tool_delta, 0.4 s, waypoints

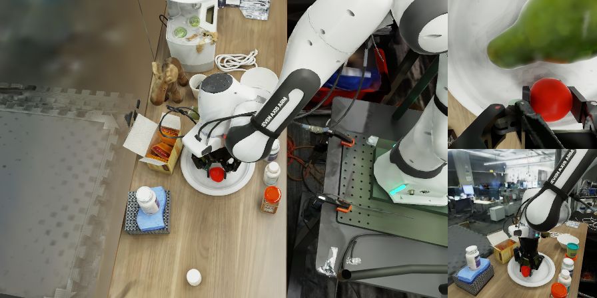R -23 975 410, -2 98 -21, 100 0 -8, 40. Camera 1000, 0 89 45, 100 0 0

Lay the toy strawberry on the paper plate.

R499502499500499501460
